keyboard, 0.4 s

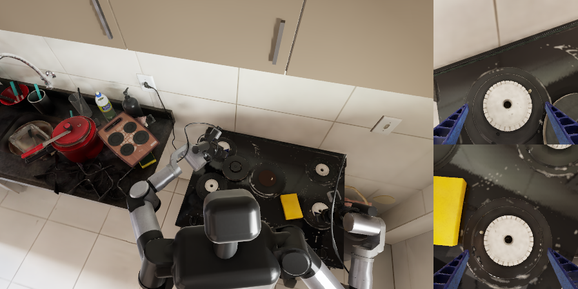R 470 1191 369, -12 85 51, 97 0 23, 95. L -5 1191 723, 46 63 63, 80 0 -60, 96. Camera 1251, -2 85 52, 100 2 0

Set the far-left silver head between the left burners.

L> d4 f18 w3
